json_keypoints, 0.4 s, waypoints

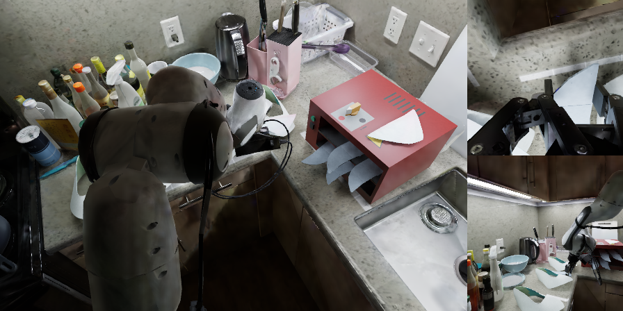R 678 -86 26, 25 9 -96, -26 97 2, 44. Camera -11 -174 862, 60 13 -79, 8 -99 -10
{"arm": {"points": [647.7, -96.1, 141.9, 686.4, -116.5, 25.6, 669.9, -54.7, 27.0]}}

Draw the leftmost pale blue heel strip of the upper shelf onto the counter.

{"arm": {"points": [647.8, -100.3, 137.4, 682.5, -100.9, 21.9, 676.1, -76.7, 22.5]}}
